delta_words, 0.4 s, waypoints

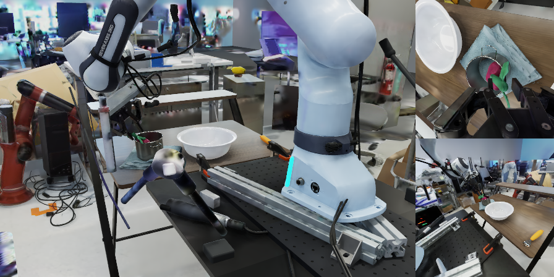R -231 376 1115, 37 87 32, -68 49 -55, 37. Camera 493, 0 33 94, 100 0 0

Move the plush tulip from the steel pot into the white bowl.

R right 4 down 11 away 10 tipaway 2 tipleft 1 close 1
